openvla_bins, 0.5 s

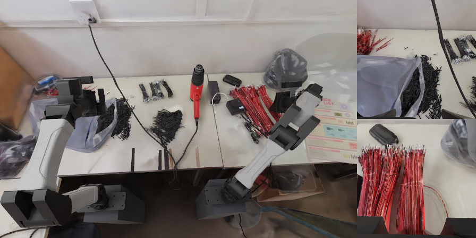R 500 -51 989, -27 -17 95, 96 -12 25, 25. L -341 -36 781, -4 -26 96, 100 -6 3, 74. Camera 877, 1 -50 -87

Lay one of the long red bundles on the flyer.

128 125 126 130 129 127 0 128 128 128 128 128 128 255
